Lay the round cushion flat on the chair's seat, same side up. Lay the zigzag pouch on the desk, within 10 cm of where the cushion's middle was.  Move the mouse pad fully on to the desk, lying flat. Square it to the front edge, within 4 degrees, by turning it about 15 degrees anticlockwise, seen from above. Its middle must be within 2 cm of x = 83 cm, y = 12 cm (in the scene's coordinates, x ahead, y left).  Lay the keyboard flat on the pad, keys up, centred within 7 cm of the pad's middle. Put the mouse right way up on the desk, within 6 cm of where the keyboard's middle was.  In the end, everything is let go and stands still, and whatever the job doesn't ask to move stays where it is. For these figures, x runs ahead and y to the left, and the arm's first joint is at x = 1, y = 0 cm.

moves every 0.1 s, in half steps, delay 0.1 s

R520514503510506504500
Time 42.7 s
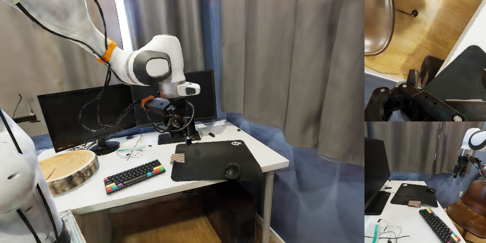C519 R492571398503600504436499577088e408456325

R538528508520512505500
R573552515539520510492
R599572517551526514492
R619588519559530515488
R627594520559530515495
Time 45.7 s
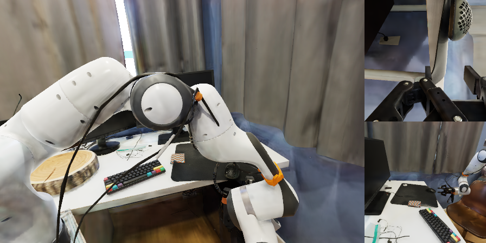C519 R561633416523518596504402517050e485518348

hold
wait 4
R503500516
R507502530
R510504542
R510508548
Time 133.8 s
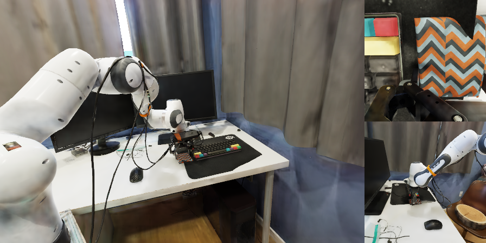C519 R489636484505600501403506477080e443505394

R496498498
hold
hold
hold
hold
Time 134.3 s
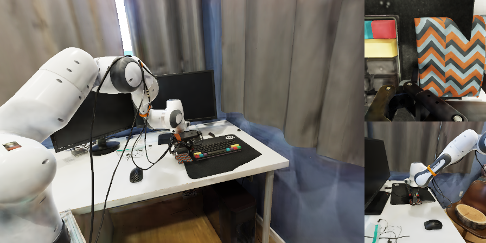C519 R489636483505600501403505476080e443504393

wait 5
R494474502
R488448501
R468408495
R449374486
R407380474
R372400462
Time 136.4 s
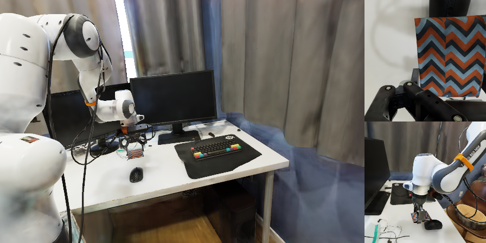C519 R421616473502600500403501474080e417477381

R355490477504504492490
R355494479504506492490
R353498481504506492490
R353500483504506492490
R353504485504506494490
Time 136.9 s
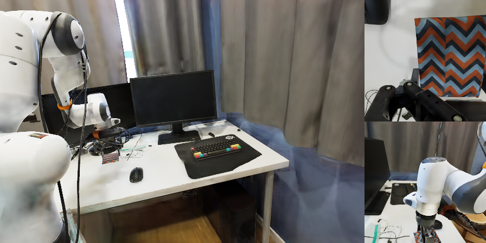C519 R390617466502600499404502474080e407475379

R351508489506506494490
R351512491506506494490
R350518495504504494490
R346522499504504494490
R344526505504506494490
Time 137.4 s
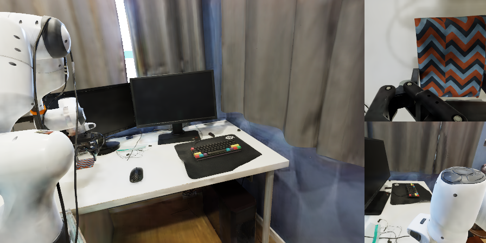C519 R359617459502600499404502473080e397476379

R364534512504506494490
R383540515504506492490
R429556521502506492490
R467568528502506492490
R493564532502506492490
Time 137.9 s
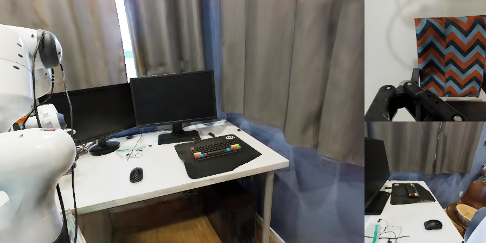C519 R335623454502600500404501473080e387481382

R506556538504506492490
R504546540506506494490
R502538538508504494490
R500526536508504494490
R500518534508504494490
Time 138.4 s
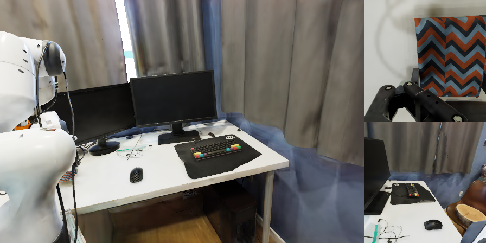C519 R335631455502600498403502474080e385486387

R502512534508504494490
R501508532508504494490
R501508532508504494514
R501508532506504494509
R499508526506504494509
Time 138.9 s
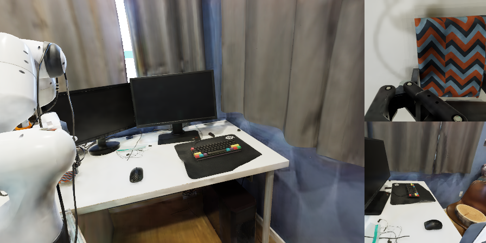C519 R335632456503600499403503474083e385488387

R499508518504504496500
R500506508
hold
hold
R504496498
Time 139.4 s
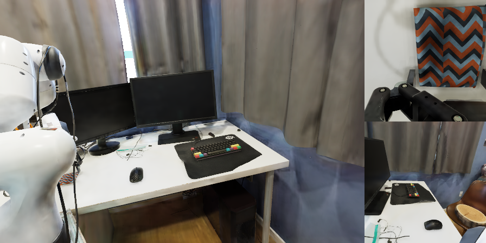C519 R334634459505600502403505476088e383489388

R504496496
R504496496
R504496496
R504496496
R504496496
R504496496
R502496496
R502496496
R502496496
R502496496
R502496498
R502496496
R500498496
R500500496
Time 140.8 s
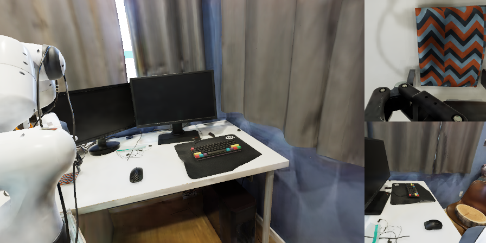C519 R335633459505600502403506476088e383489388

hold
hold
hold
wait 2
R498478500
R498454500
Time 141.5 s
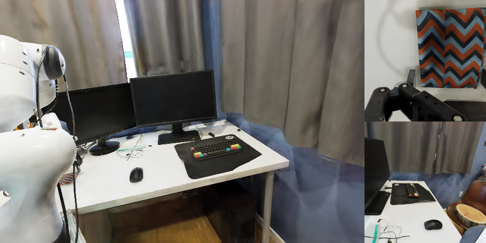C519 R335633459506600501403506476088e383488387

R511422487
R527396473
R554388447
R575390427
R580404416
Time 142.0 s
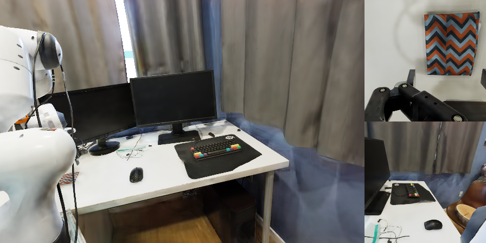C519 R338620457506600503403507477088e387480381

R576418416
R557440431
R538456446
R518474465496498504500
R503486480496498504500
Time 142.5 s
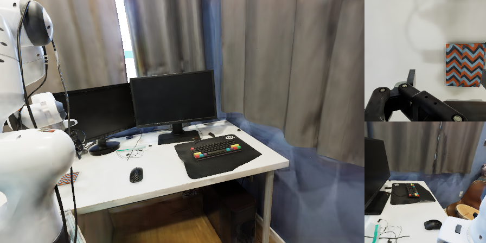C519 R351607446507600503403508477088e395468367

R496494492496498504500
R492496498496498506500
R492498500496498506500
R492496502496498506500
R492496502
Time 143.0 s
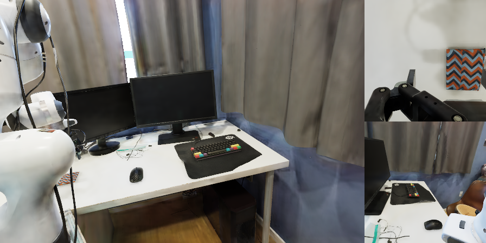C519 R352606444507600502403507476088e396466365

R494496504
R494498504
R496498504
R496500504
R498500504
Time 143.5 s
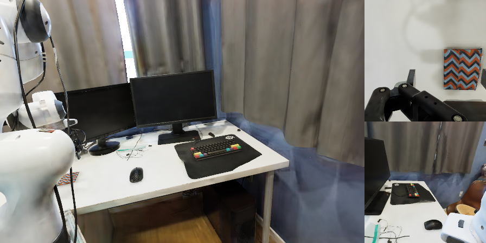C519 R351606444505600501403505475088e396466365

hold
hold
hold
hold
hold
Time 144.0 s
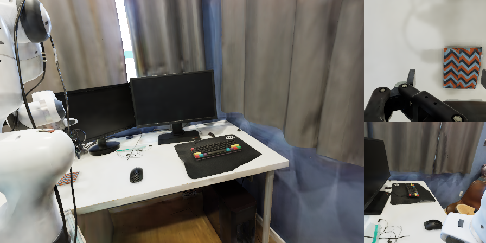C519 R351605444505600501403505475088e396466365

hold
hold
hold
hold
hold
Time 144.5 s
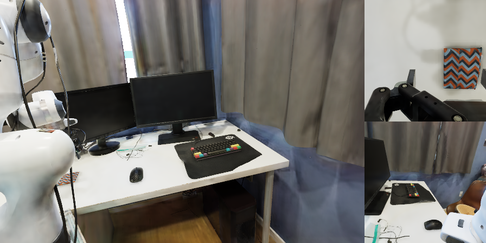C519 R351605444505600501403505475088e396466365

hold
hold
hold
hold
hold
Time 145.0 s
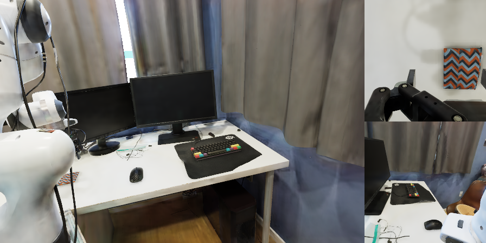C519 R351606444505600501403505475088e396466365

done
